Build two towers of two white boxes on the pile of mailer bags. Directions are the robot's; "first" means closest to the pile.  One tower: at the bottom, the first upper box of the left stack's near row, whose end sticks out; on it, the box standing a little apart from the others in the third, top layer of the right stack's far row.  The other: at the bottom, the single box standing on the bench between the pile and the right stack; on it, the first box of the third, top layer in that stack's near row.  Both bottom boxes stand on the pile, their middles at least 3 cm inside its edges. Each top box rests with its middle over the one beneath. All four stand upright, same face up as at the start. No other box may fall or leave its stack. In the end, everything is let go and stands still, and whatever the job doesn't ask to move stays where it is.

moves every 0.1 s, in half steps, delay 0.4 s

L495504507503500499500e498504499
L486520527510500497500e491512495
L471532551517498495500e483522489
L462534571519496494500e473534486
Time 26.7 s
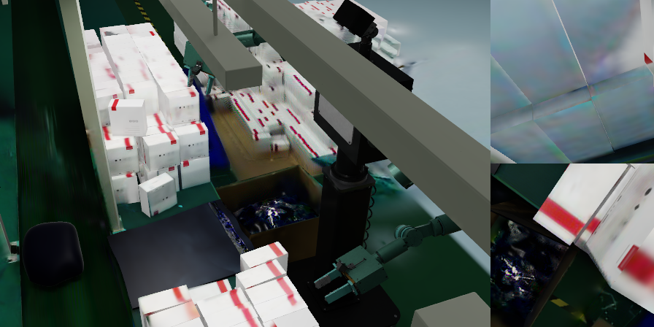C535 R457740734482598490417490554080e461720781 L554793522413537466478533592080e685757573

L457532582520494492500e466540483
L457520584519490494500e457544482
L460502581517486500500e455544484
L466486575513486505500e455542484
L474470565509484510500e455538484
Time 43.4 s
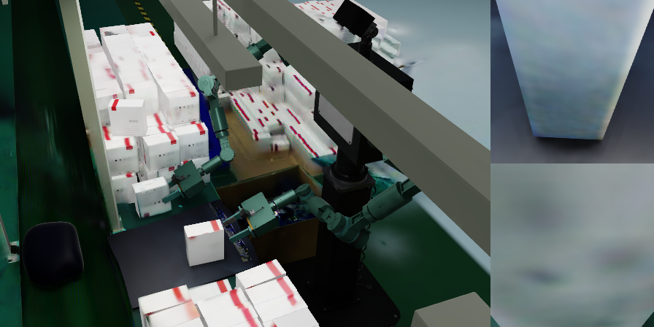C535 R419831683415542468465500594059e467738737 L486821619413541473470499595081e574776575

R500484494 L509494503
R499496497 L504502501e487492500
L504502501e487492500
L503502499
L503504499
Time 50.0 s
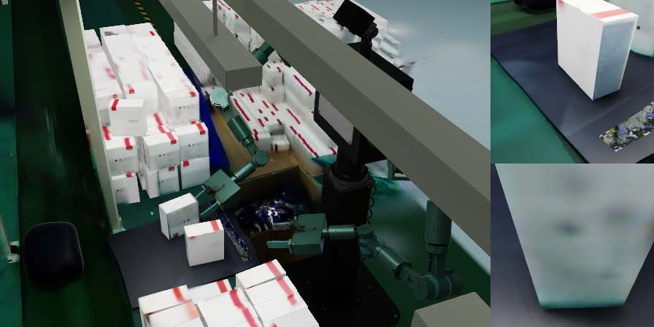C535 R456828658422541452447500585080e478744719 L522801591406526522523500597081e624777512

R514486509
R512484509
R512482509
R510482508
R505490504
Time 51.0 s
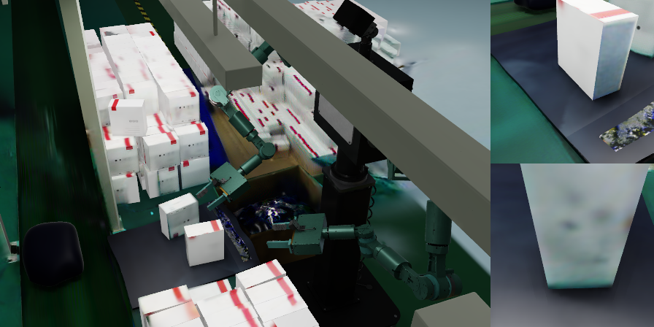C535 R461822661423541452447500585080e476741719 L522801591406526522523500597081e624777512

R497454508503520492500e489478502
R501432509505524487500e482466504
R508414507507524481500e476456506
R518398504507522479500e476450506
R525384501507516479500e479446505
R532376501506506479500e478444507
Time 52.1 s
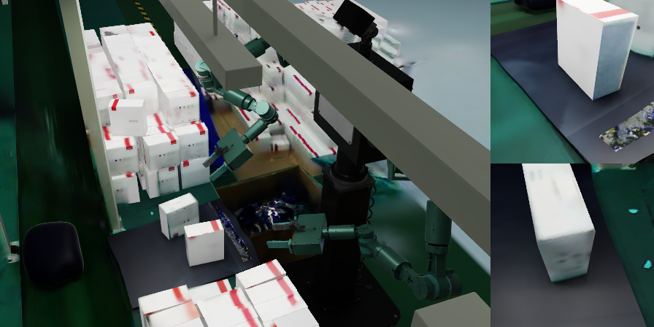C535 R469782664428565476468500595080e468724722 L522801591406526522523500597081e624777512

R503484503e501494498
hold
hold
hold
hold
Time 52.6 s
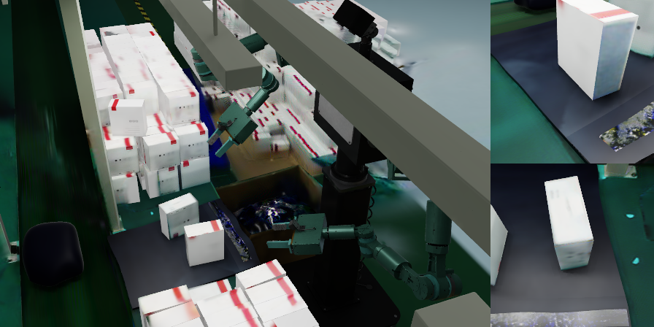C535 R473765665433569472462500592080e465715724 L522801591406526522523500597081e624777512

R488498504502502501500e497496508
R448494520508510501500e485486531
R400488540515520499500e473472563
R364478566517526495500e467460592
R340466591514532490500e468450618
R329452613509536486500e476446632
R332438629502534484500e488446638
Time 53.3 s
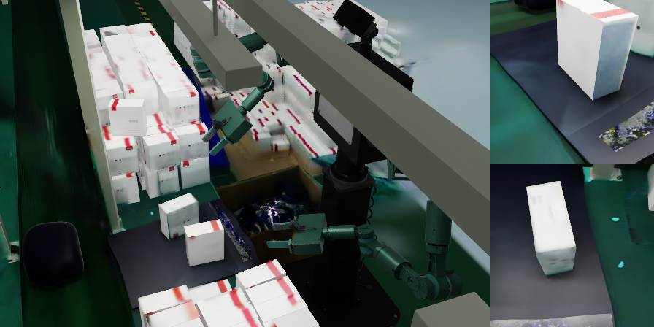C535 R462764670431570482469493595080e463712732 L522801591406526522523500597081e624777512

R346432638493532485500e502450637
R369428640488530487500e513456628
R394434628484524490500e520466609
R425446601483516494500e521478584
R459468562491510497500e514488550
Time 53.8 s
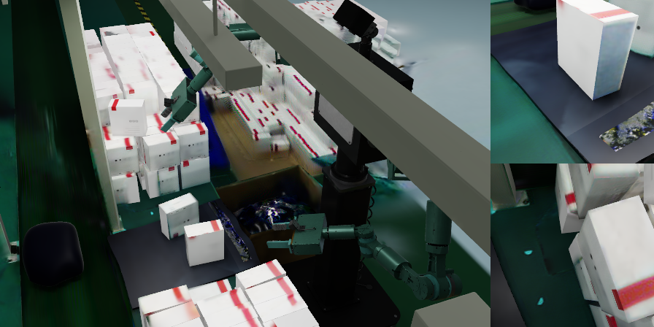C535 R418750701439579507496489599080e458700762 L522801591406526522523500597081e624777512

R485488524496506499500e505496517
hold
hold
hold
hold
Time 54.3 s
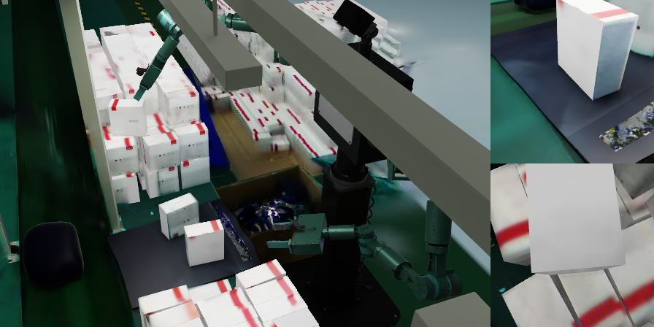C535 R401739723445583507510499599080e462693783 L522801591406526522523500597081e624777512

R496508501500496500500
R490516503500492500500
R488520504500492500500
R489520502500492500500
R490520503500492500500
R490518503
R490520503500498500500
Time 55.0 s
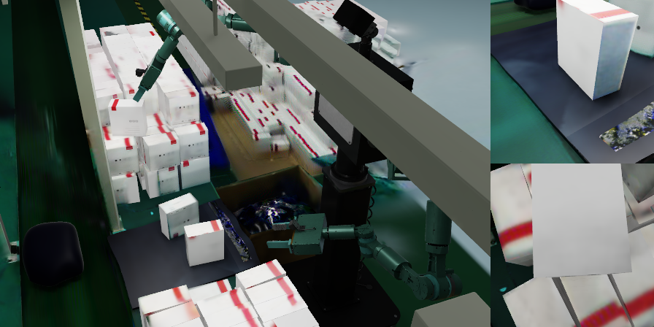C535 R399741723444583503505499600080e462694784 L522801591406526522523500597081e624777512

R491522501
R493522502
R494520500
R492520499
R492522499
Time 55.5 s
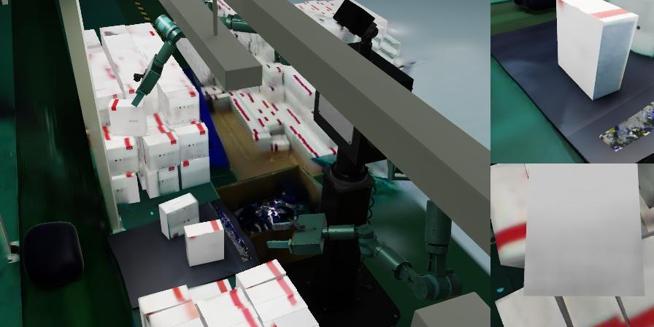C535 R397746723445583500500500600080e462697786 L522801591406526522523500597081e624777512

R493522502
R493520502
R493522502
R494522500
R496512501500498500465
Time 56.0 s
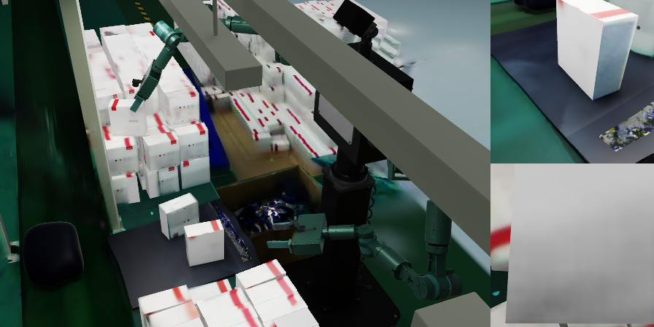C535 R395752723445583500500500600080e462699786 L522801591406526522523500597081e624777512

R498502499500498500465
R500500500500500500475
R500500500500500500482
R500500500500500500482
R500500500500500500482
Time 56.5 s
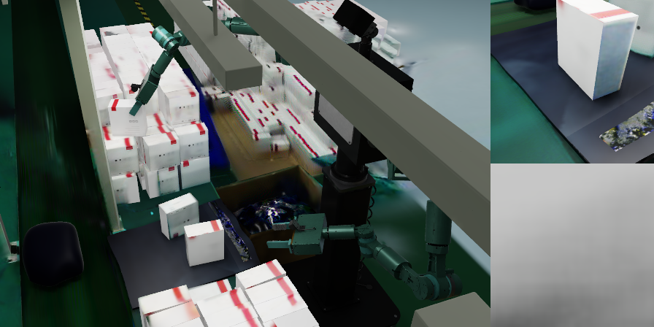C535 R393756723444583500500499600063e462700787 L522801591406526522523500597081e624777512

R502490501
R504482499
R506478500
R508478501
R508478501
R510478502
R512480502
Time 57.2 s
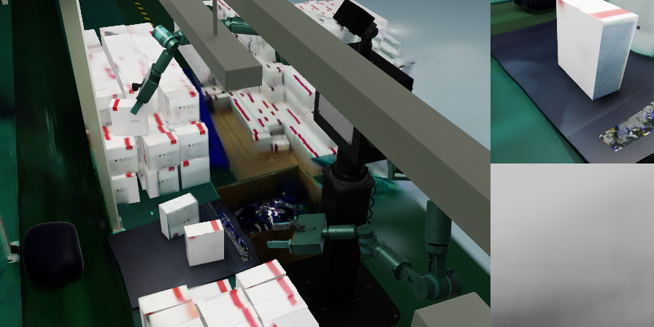C535 R395754724446584501500499600063e462700787 L522801591406526522523500597081e624777512

R513482500
R513480500
R515480501
R514480503
R512482502
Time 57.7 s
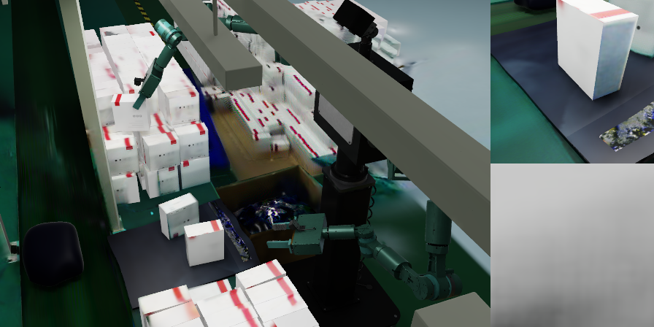C535 R398749724446584501499498600063e463697787 L522801591406526522523500597081e624777512

R513482500
R515480501
R512480502
R512480502
R508488501
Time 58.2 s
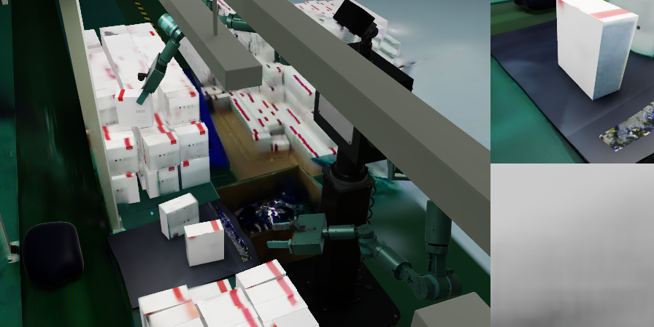C535 R402744724446584501499498600063e463695788 L522801591406526522523500597081e624777512

hold
hold
hold
R499502491e496502492
R498506470500498500490e491504473
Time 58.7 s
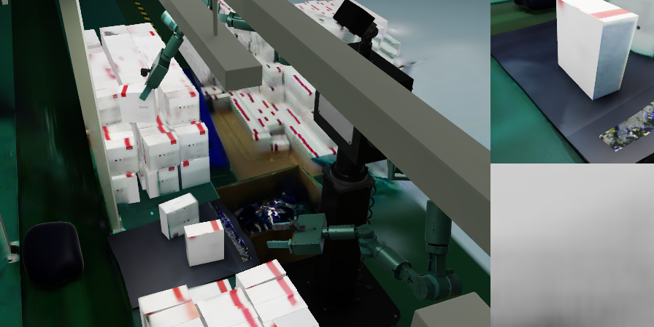C535 R404740725445584501499499600063e463694788 L522801591406526522523500597081e624777512

R498514442502496501490e482508449
R501524409502494501490e475516423
R511532383502492501490e475522399
R522540361502492501490e480528380
R537548343502490501490e488534364
R555552331502488501490e500538353
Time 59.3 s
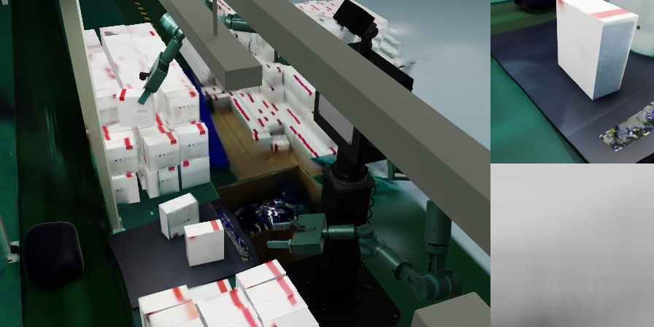C535 R404743713445583500497498600063e461696777 L522801591406526522523500597081e624777512

R575556327502488501490e515542348
R594558328500488500490e532546348
R612558332500486500490e547548351
R625554341500486500490e562544359
R635548355498488499490e573540369
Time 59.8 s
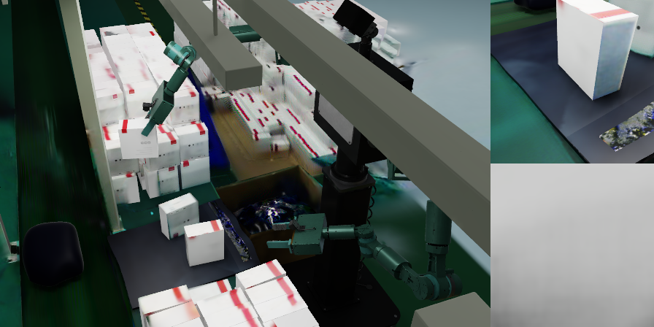C535 R415756672444583497489496599063e460705743 L522801591406526522523500597081e624777512

R639542374499488497490e579536386
R634534393499490497490e580530403
R623524413498492499490e575522421
R605516434498492499490e564516440
R578510454498494499490e548512460
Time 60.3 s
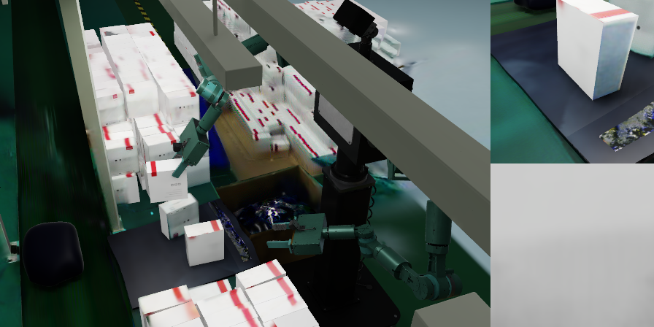C535 R448770631445583490478497597063e475716708 L522801591406526522523500597081e624777512

R546506474e529506479
R516502491e509502493
hold
hold
hold
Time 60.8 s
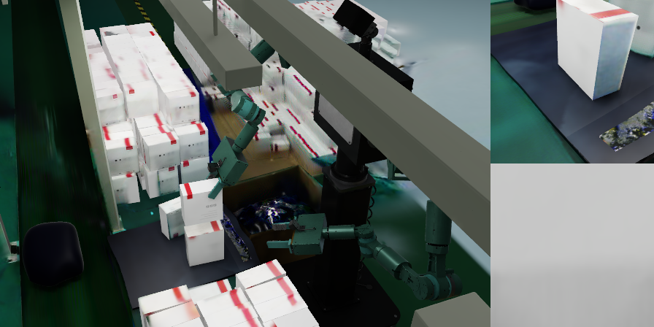C535 R473774615447583485472499596063e491720692 L522801591406526522523500597081e624777512

hold
R500510500
R500520500
R500524500
R500524500
R500522500
R500522500
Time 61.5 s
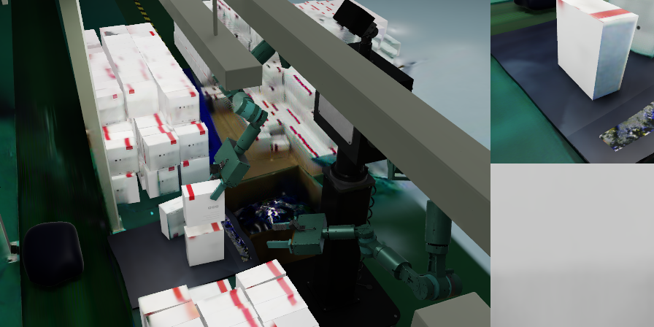C535 R473776615447583486473499596063e492722691 L522801591406526522523500597081e624777512

R500520500
R500516500
R500514500
R500512500
R500510500
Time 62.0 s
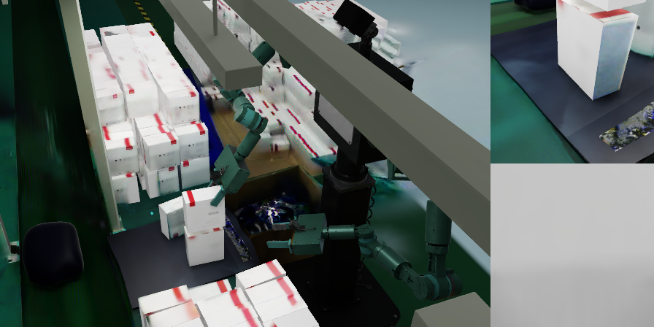C535 R473782615447583486473499596063e492725692 L522801591406526522523500597081e624777512

R500510500
R500506500500498500518
R500502500500498500518
R501502498500500500511
R500502500
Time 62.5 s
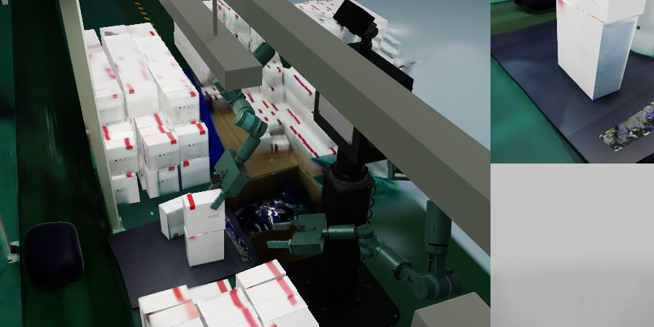C535 R473785615447583486473499596063e493726692 L522801591406526522523500597081e624777512

hold
hold
hold
R502490501
R504478501
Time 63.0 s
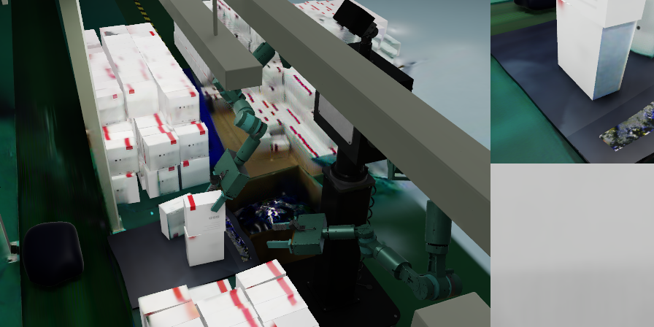C535 R473785615446583486472499596080e493726692 L522801591406526522523500597081e624777512

R502476501
R502476501
R504476501
R504476501
R502478501501500498500
R502478501
R502476501502500494500
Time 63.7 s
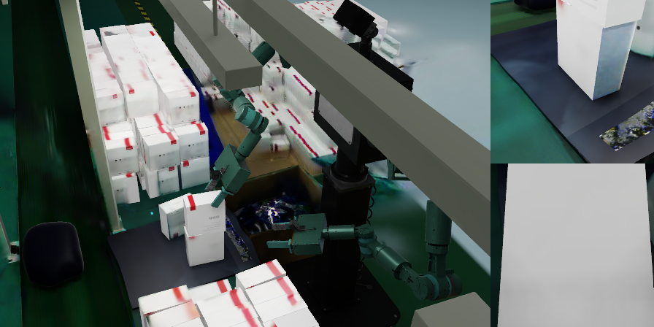C535 R473779615446583485472499596080e492724691 L522801591406526522523500597081e624777512

R502476501502500490500e492470497
R503476499503500486500
R500476500505500485500
R500476500503500486500
R501476498503500486500
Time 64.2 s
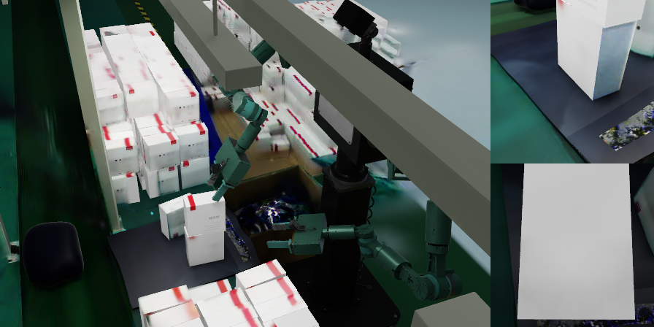C535 R474773615450586486472500596080e491719691 L522801591406526522523500597081e624777512

R503486499503500491500
R500496500
hold
hold
hold
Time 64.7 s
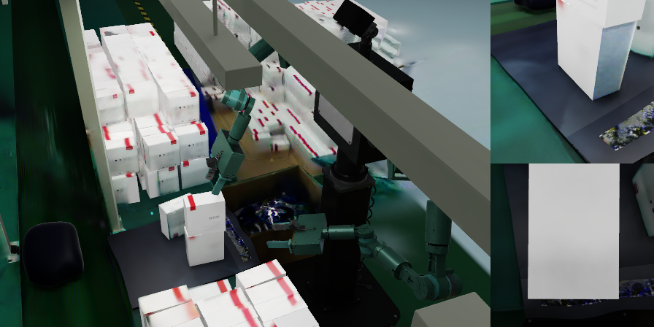C535 R473767615461591489473499596080e491713690 L522801591406526522523500597081e624777512

R490502509e494500506
R460504534509498499500e475494521
R422504568518498498500e457484537
R393502602521498495500e436476560
R373498633525498490500e422468580
R364490659524500485500e420460599
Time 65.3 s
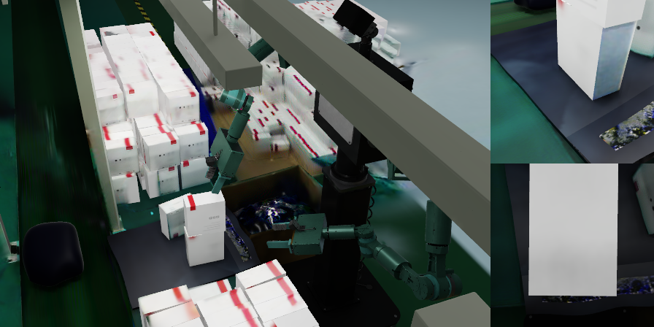C535 R471768618462592491471497596080e487711694 L522801591406526522523500597081e624777512

R367480679522500480500e421454618
R380472697520502475500e432450630
R397464703512502472500e442450643
R422460699502502471500e457452648
R445458688496502471500e472458647
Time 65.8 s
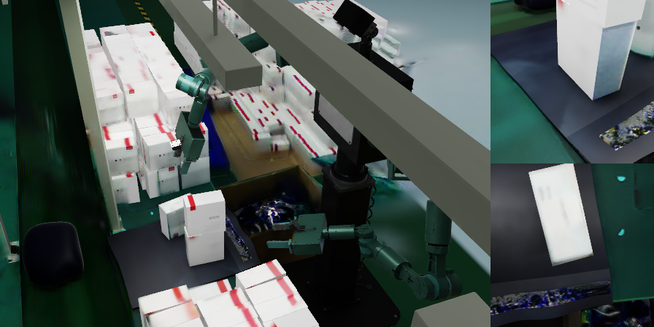C535 R438767656473596512466479592080e470703716 L522801591406526522523500597081e624777512

R463460672491502473500e487464636
R479464647487502478500e499470621
R489468617487502483500e504478599
R497478584488502487500e508486571
R500488547492500493500e506492543
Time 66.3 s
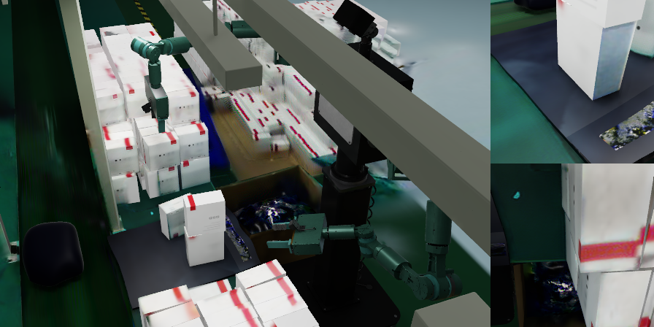C535 R419756707499599514460487591080e459691750 L522801591406526522523500597081e624777512

R500494519e503498516
R499498502
hold
hold
hold
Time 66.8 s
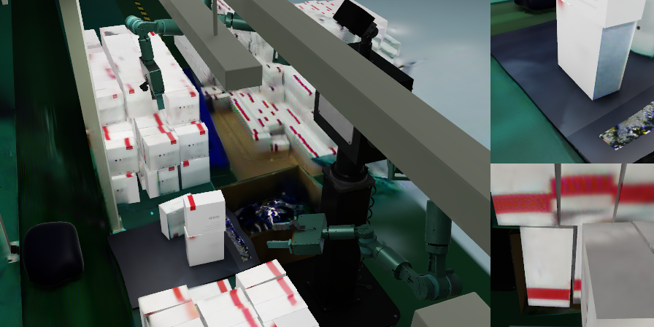C535 R418751727510599506461499592080e460687769 L522801591406526522523500597081e624777512

hold
R506510502
R511518504
R513520505
R512518507
R513518505
R513520505
R514520507
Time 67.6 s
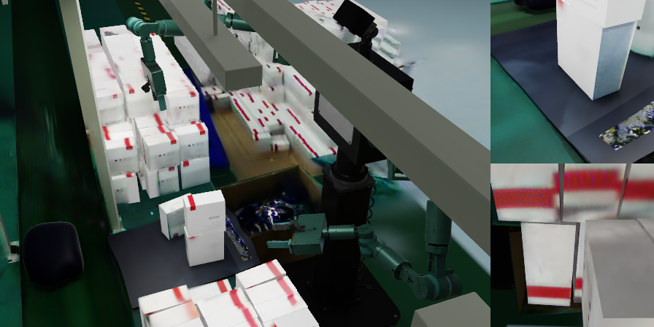C535 R420754727510599506459499591080e460689772 L522801591406526522523500597081e624777512

R514520507
R515516505
R517514506
R519512507
R521512507
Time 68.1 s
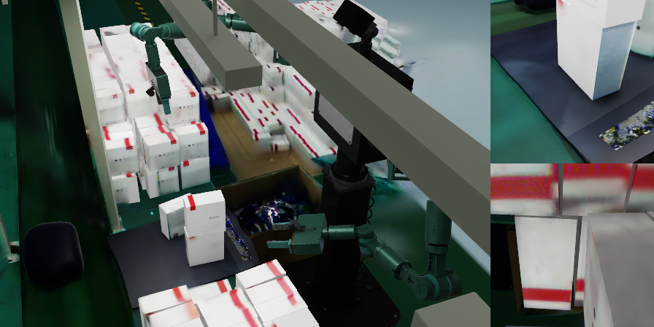C535 R423759729510599506459499591080e460691777 L522801591406526522523500597081e624777512

R521512507
R521512507
R521512507
R521512507
R519512507
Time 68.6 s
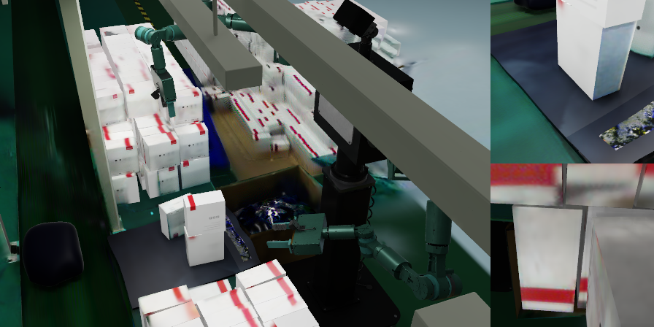C535 R428762729509599505459499591080e461693781 L522801591406526522523500597081e624777512

R517510506
R505498504
R494488498
R493482495
R492480497
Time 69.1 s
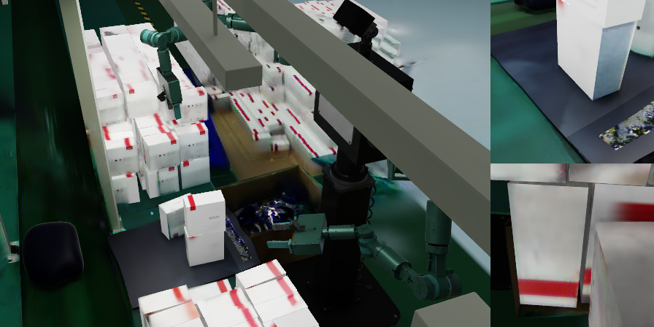C535 R433765731509599505459499591080e462693785 L522801591406526522523500597081e624777512

R494478498
R498476499
R501476498
R500476500
R500476500
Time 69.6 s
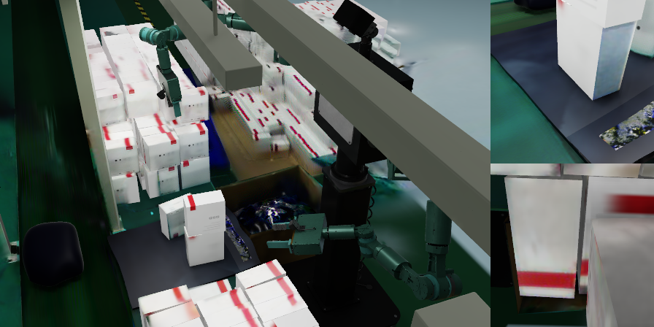C535 R432761732510599506460499592080e462692785 L522801591406526522523500597081e624777512

R500474500
R500476500
R499476497
R499476497
R500476500
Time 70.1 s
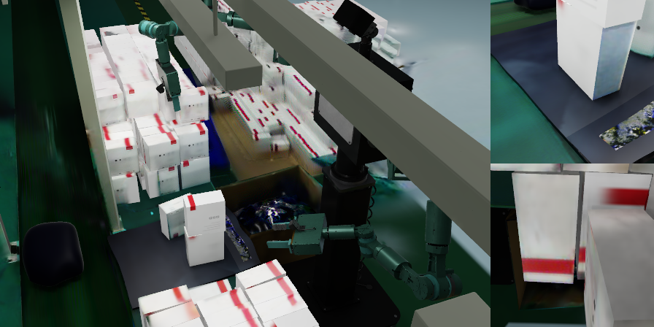C535 R432755732510599506460498592080e463690784 L522801591406526522523500597081e624777512

R500476500
R500476500
R500486500
hold
hold
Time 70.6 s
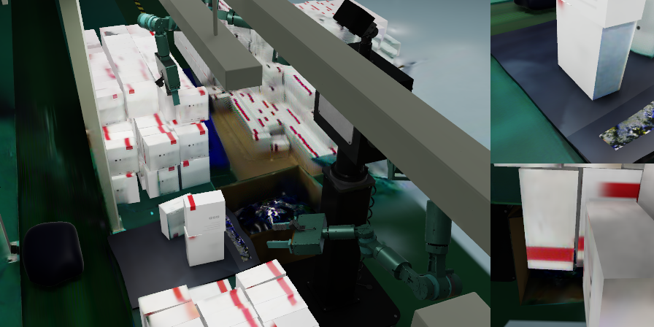C535 R432748732510599506461499592080e463687783 L522801591406526522523500597081e624777512

hold
R502494505499502502500e505496510
R506482524499502508500e515484535
R518470545499500515500e530472564
R533468563498500518500e547470587
R551476570496500518500e559476600
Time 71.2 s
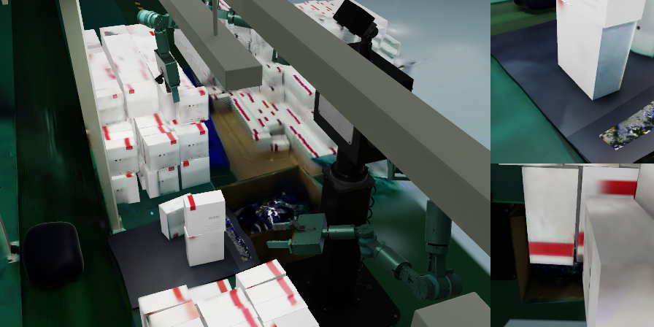C535 R432746731509599505460499592080e465685786 L522801591406526522523500597081e624777512

R570490570495502513500e567488603
R582508562493502508500e568502595
R585518548492500504500e564512583
R574520531493498502500e550516561
R545514516e530514534
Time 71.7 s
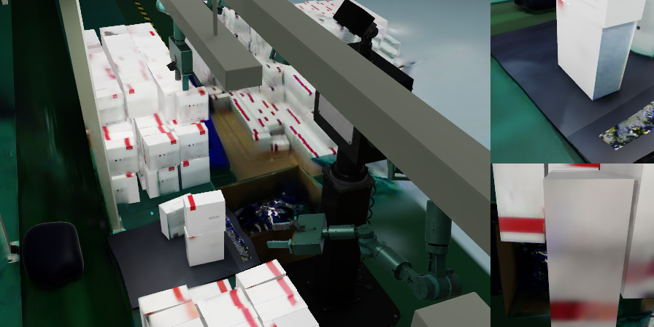C535 R444740747495600504461495592080e475680804 L522801591406526522523500597081e624777512

R515504505e510506512
hold
hold
hold
hold
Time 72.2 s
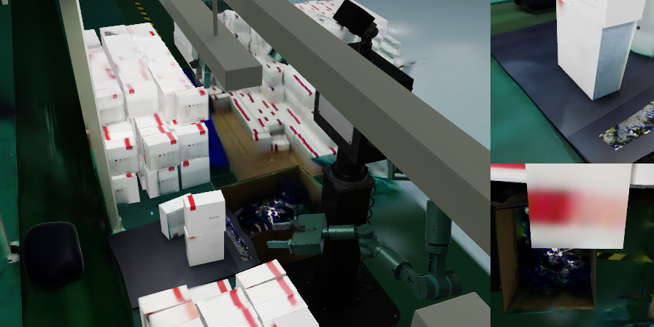C535 R459744755494600499460499592080e487682819 L522801591406526522523500597081e624777512

R501510503
R503522503
R501524503
R501524504
R501524503
R502524501
R500524500
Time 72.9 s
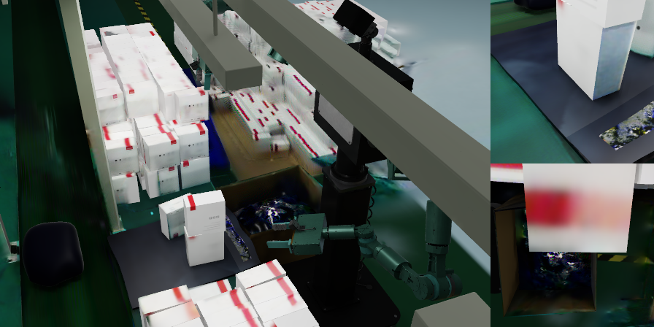C535 R459747755493600498460499592080e487683820 L522801591406526522523500597081e624777512

R499524502
R499524502
R500524500
R500524500
R500524500
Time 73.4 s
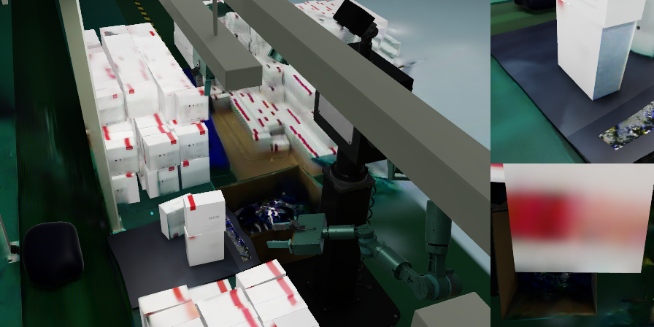C535 R459753755493600498460499592080e488685821 L522801591406526522523500597081e624777512

R502514501
R502504501499500497460
R500500500498500499460
R500500500500498500468
R500500500500500500479
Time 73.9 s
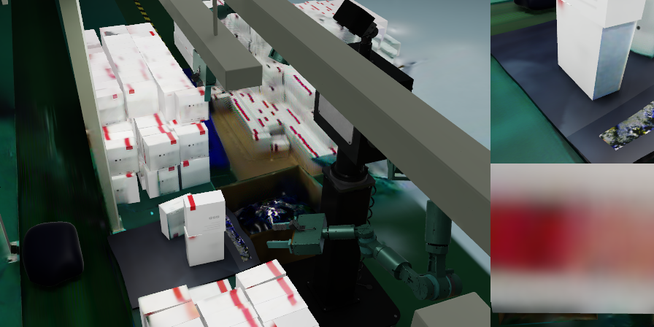C535 R460759755493600499460499591080e488686822 L522801591406526522523500597081e624777512

R500500500500500500484
R500500500500500500484
R500500500500500500484
R501490498
R501482496
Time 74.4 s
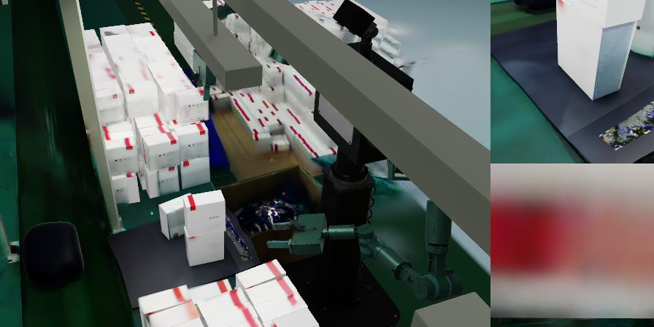C535 R459759756494600498460499592055e488686822 L522801591406526522523500597081e624777512

R501480496
R500480494
R503480492
R503480492
R503480492
R503480492
R503482492
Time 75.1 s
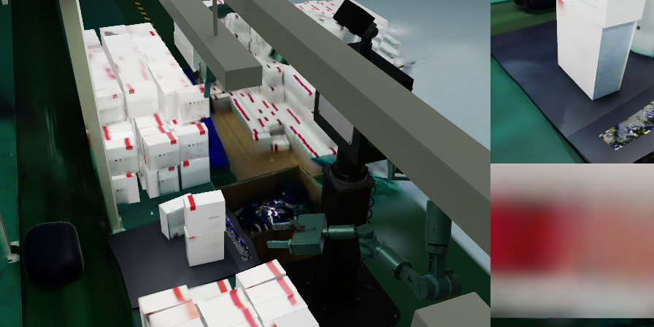C535 R460755755494600498460499592055e488685821 L522801591406526522523500597081e624777512

R503482491
R502488494
hold
hold
hold
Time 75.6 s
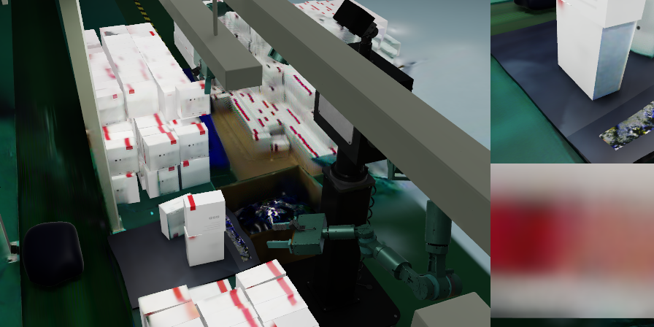C535 R461750753494600498460499592055e486683819 L522801591406526522523500597081e624777512

R491498495e494496494
R469492480504500506490e478488473
R445488459507498511490e460478447
R426486433507496511490e443476422
R417490406506494513490e431482396
R417502376506492513490e427492374
